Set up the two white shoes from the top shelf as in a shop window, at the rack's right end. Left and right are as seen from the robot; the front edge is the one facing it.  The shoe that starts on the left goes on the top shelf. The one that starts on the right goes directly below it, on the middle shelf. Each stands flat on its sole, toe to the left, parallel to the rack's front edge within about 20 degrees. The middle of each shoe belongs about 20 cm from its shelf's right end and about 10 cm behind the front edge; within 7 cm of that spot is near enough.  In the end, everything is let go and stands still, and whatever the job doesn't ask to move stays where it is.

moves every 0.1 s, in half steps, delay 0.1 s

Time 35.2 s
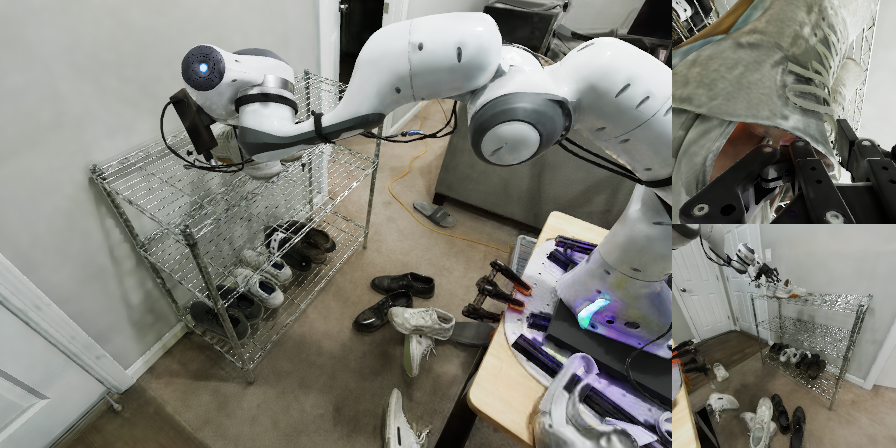C545 R440603444490565575456429555016e563553366

R498498504498498504484
R498500504500498504484
R498500504500498504484
R498500504
hold
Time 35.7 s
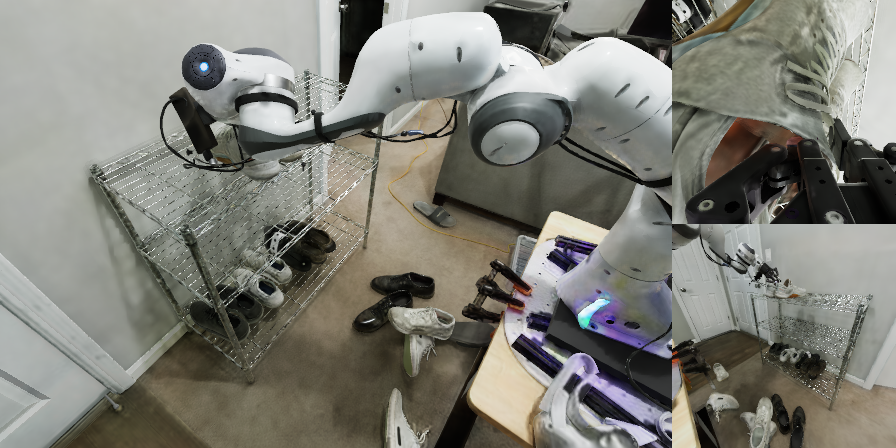C545 R439603444489565575457429555016e563553366

hold
hold
R509474493
R514446485
R520414478e517430474
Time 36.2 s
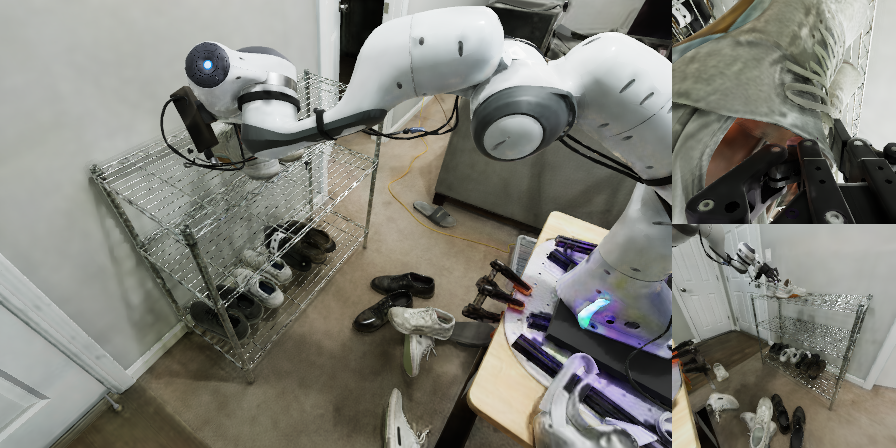C545 R439602444487566574457429556016e565549365

R527386473e523414466
R534366465
R542360460
R550356461499504494490
R558356462499504492490
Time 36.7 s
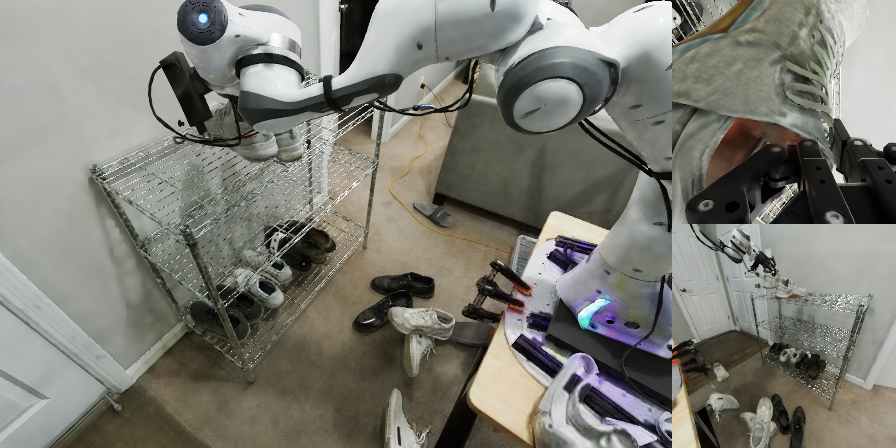C545 R442581439485564575459427555016e569536361

R549396471499504490490
R536440482499502492490
R525476490499502492490
R519496496501502490490
R512498497501502492490
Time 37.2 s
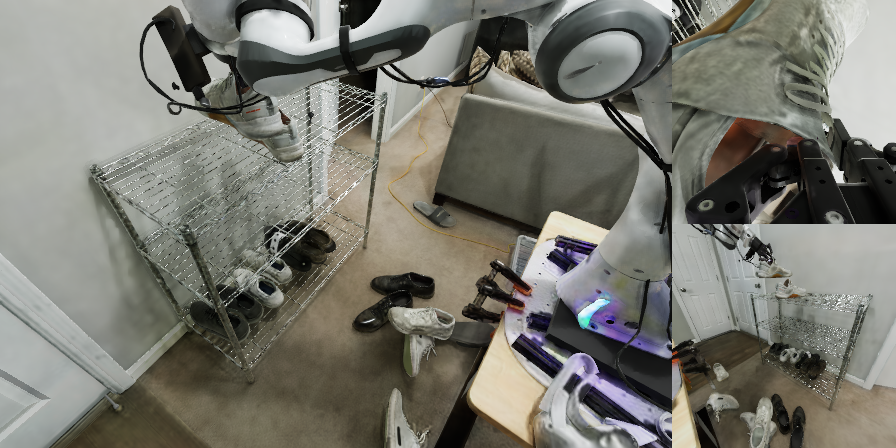C545 R447569436486565574459428556016e573527359

R510490497501502492490
R506486497
R502484498
R498486500
R496490502
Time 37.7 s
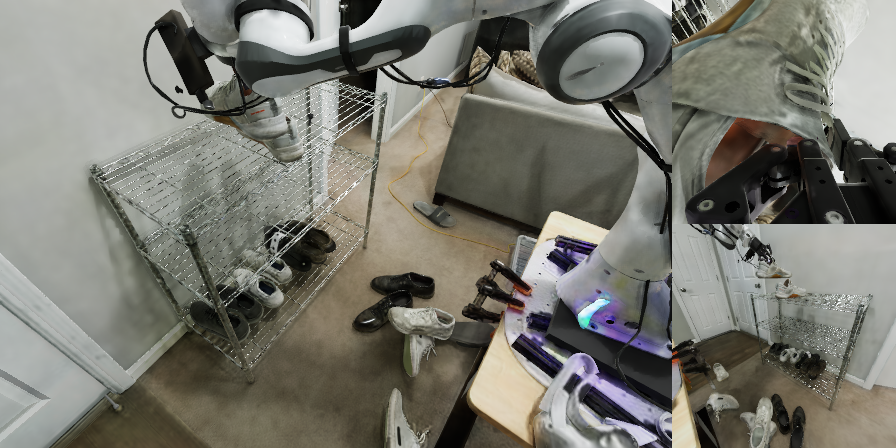C545 R448568435489566574457429556016e573527358

R496498504
R496502504
R496506504
R496506504
R496506504
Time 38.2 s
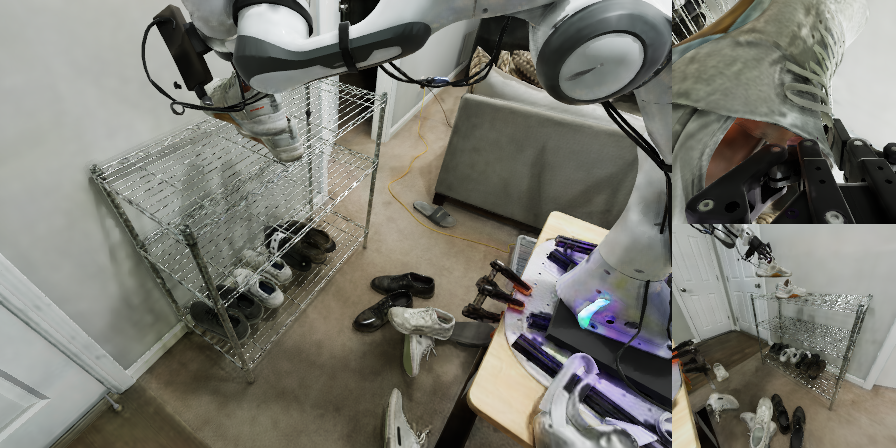C545 R448567435489566575457429556016e573527358

R496504502
hold
hold
hold
hold
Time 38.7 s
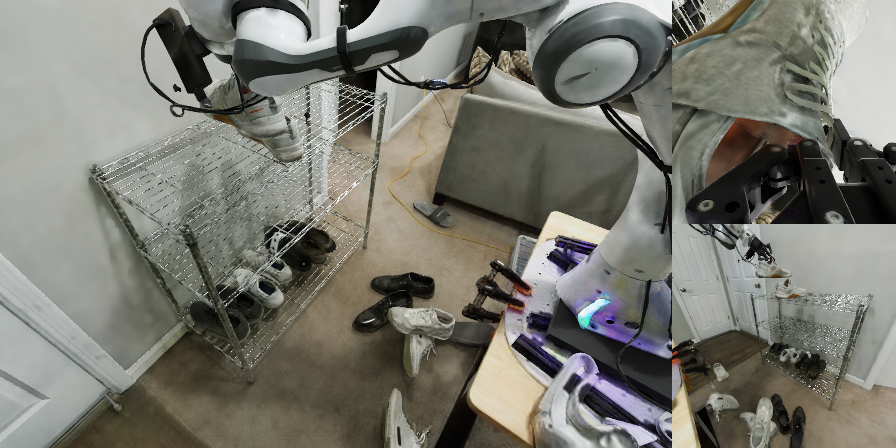C545 R448568435489565575457429556016e573527358

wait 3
R520488518498486500490
R541476536494474499490
R550472541492470497490
R572466545490464495490
R581468536488460495490
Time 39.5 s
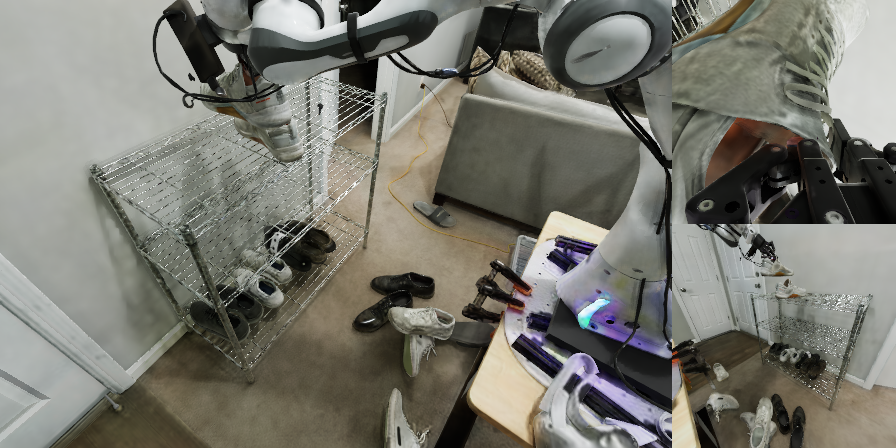C545 R451564444482566573451430551016e578521361

R578476520488460495490
R583482516488458497490
R583486514488456497490
R579490512488458497490
R581488516490458497490
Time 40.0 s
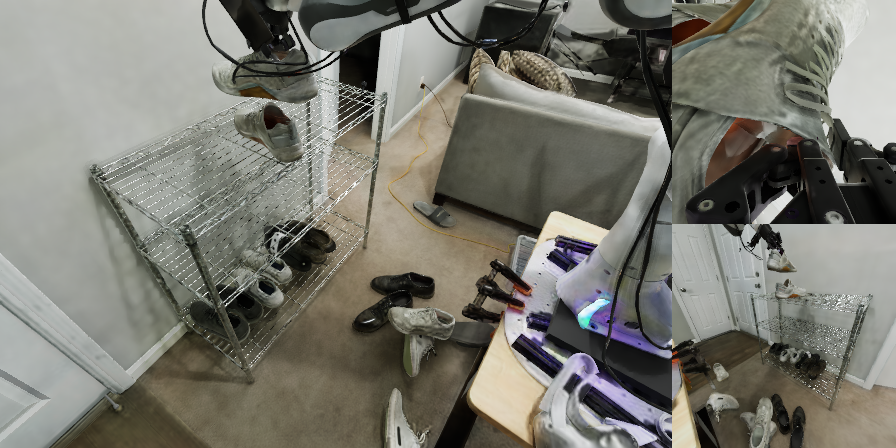C545 R461558455469569565439433543016e591510366

R580488520490458497490
R576488520492458497490
R576490524494460499490
R576492528496460500490
R575492530496460500490
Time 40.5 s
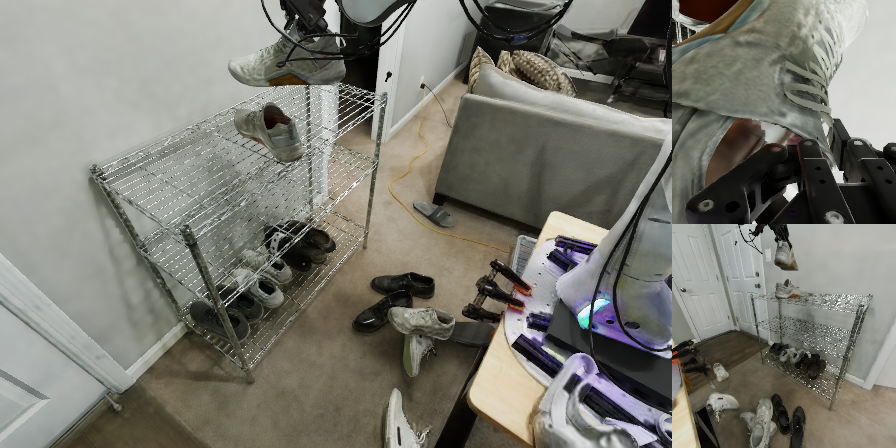C545 R475555467456574551428436529016e602503371

R557496512498470500490
R555496516500470502490
R553500517500470502490
R557502528500468504490
R550502523500476502490
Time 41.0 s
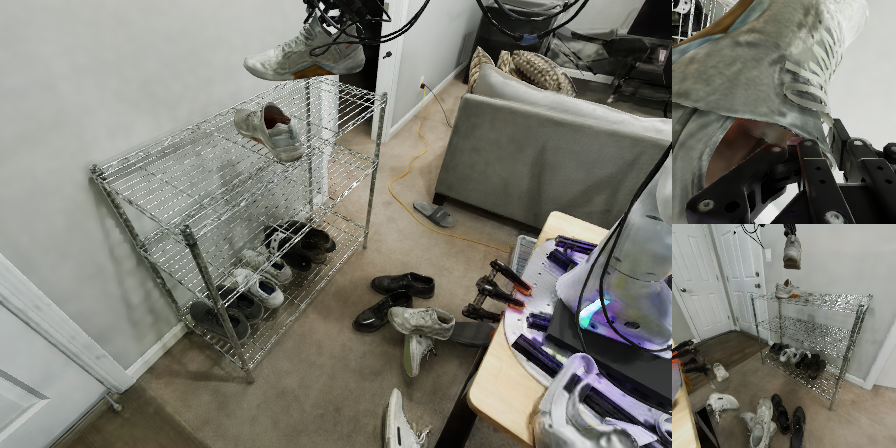C545 R485554477447575540424437516016e609501375

R551504529502476502490
R551508529502474502490
R553514535500472502490
R544516526500478500490
R539520534500480502490
